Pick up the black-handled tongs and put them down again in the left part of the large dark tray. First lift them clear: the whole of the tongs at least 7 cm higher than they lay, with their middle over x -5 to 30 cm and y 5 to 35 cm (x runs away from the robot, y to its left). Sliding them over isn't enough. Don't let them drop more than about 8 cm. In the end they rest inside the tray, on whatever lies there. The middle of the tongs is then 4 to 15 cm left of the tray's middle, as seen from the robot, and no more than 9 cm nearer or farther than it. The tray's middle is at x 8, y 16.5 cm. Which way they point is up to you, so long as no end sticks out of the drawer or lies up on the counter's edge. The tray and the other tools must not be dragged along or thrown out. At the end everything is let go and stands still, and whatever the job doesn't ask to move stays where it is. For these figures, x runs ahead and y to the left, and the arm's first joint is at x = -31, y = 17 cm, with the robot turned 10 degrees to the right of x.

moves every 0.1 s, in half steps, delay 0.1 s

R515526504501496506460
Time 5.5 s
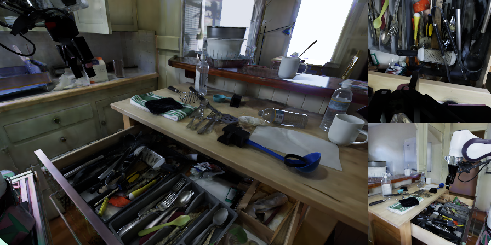C527 R430538390526597500423521561084e347480290

R529552508499490512460
R531552510499490512460
R540566515500488514467
R545570521502486516476
R549578522502484518485
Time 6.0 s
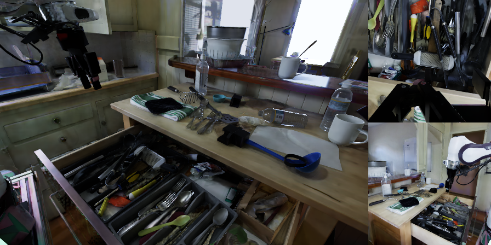C527 R434546391520598500420517557051e350476293

R541562519502486514494
R541566519502486516500
R543568521502486516500
R549576522502484518500
R539562519502488514500
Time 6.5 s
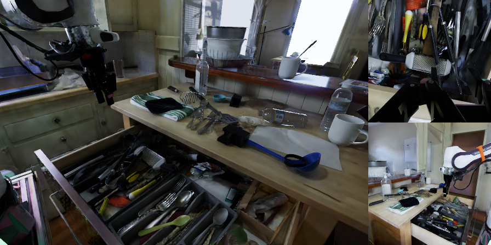C527 R441558393511599501414509550040e360469300

R541566521502488516500
R543568525502486516500
R550574526502484518500
R541556525504488516500
R542562527502488516500
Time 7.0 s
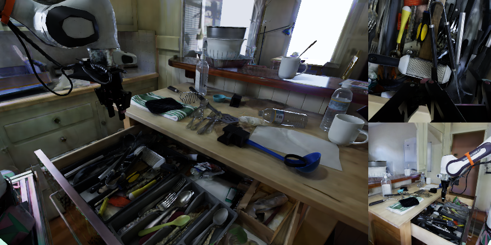C527 R448572394502600500410502543040e372463310

R544566531504488516500
R546576533504486518500
R540560529504490514500
R536568528501490512500
R532572528501490512500
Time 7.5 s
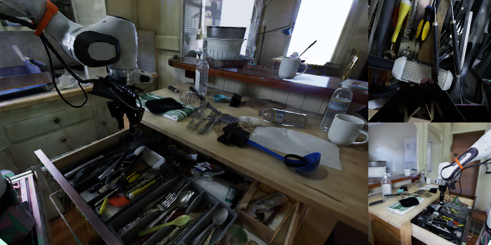C527 R454585396493600500407493537040e385461322

R528576529503490510500
R526568527503492510500
R519560524503496506500
R513550521
R508542519
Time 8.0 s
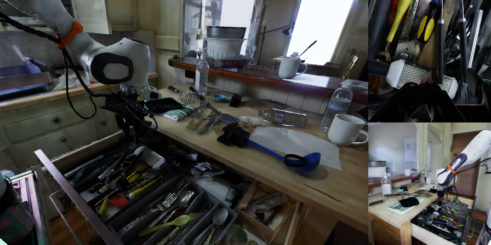C527 R456597398487599499406488533040e395461333

R504534518
R504526516
R504522514
R504520514
R503518512
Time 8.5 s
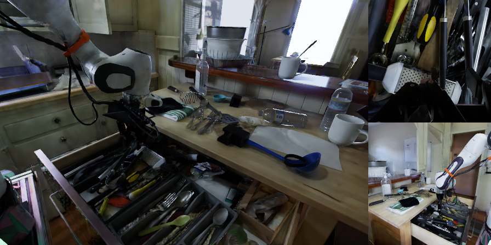C527 R456604398486599498406488532040e399462337

R501520512
R501516512
R501510510
R501506510
R501502510
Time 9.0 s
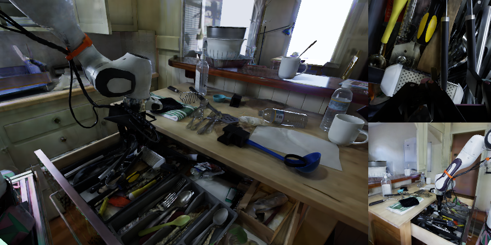C527 R456607399486599498406487532040e401463339

R501500510
R501498510
R501500508
hold
hold
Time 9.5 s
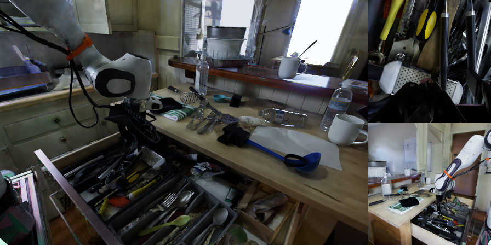C527 R457607400487599500406487532040e401463340

hold
hold
hold
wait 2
R498520500500498502500
R496542502
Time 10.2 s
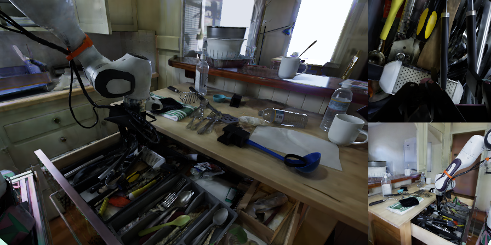C527 R457607400487599500406487532040e402463340

R495568505500498504500
R495588505
R493592505
R493588507
R491570509
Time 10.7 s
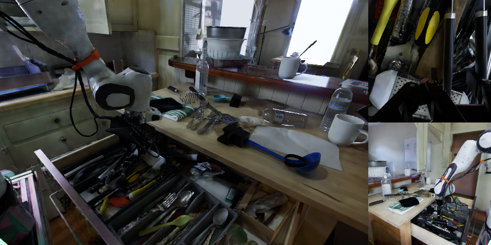C527 R455619400485599501406486531040e407466347

R493554511
R497534512502500502460
R502520514502500502460
R504508514502500502463
R504504514500500502472
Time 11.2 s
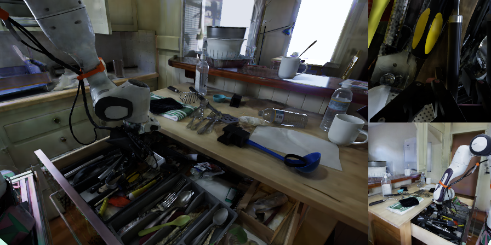C527 R454627399485599501406486531029e411470353

R499504512500500504481
R499504510500500504488
R499492510500500504488
R499480510500500504488
R483464494
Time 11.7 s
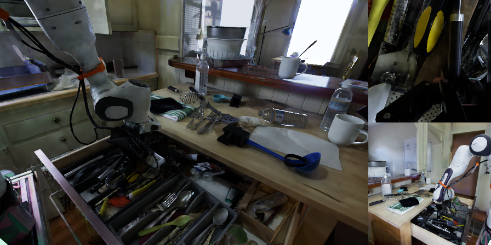C527 R454627400486599501406486531013e411470353

R469448478
R446446454
R430444436
R432452438
R424442439500504500490
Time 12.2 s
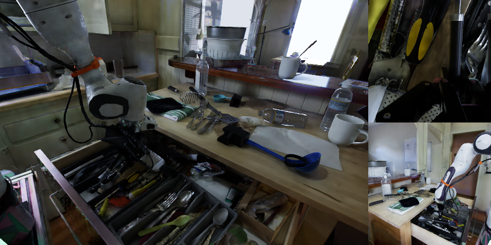C527 R450624396484599501406485531013e407467349

R419432446500508498490
R418406470501520496490
R420384492501528496490
R430378507503530496490
R439382512503528494490
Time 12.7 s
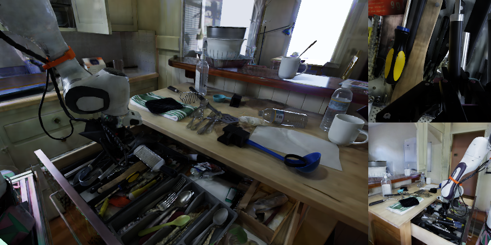C527 R438615392484599503409484539013e396462336

R458414499501520494490
R470446490500512496490
R484470484498508496490
R490482483496504499490
R492486487
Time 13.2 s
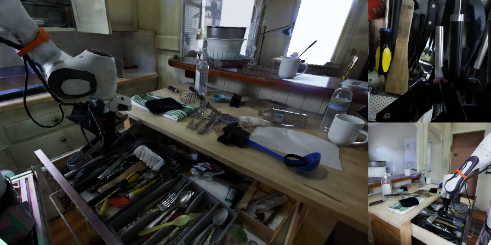C527 R432603394486599507413485547013e383460323

R492486487
R495486491
R497488494
R498492496
R500496498
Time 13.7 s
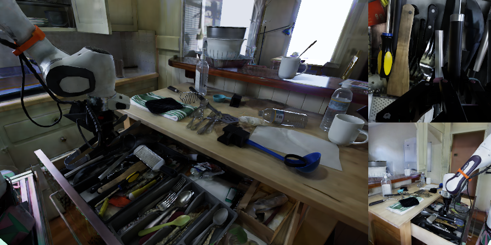C527 R432602393487599505414486549013e382461322

hold
hold
hold
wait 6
R491520509500506500490
R480538517502512498490
